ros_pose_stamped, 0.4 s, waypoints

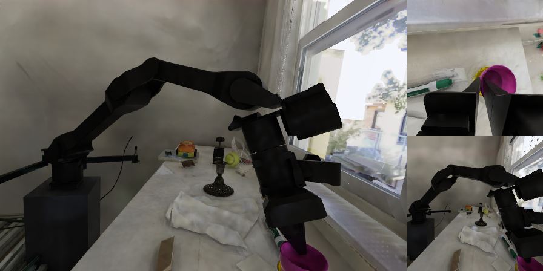R 435 -402 61, 26 -36 -89, -50 -84 20, 3. Camera 217 -619 248, 27 95 -14, 96 -26 8
pose: {position: {x: 0.4345, y: -0.4021, z: 0.0613}, orientation: {x: 0.944, y: -0.237, z: 0.175, w: 0.149}}
gripper: {position: 0.0025}

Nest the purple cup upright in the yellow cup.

pose: {position: {x: 0.4347, y: -0.4019, z: 0.0488}, orientation: {x: 0.946, y: -0.237, z: 0.170, w: 0.144}}
gripper: {position: 0.0000}
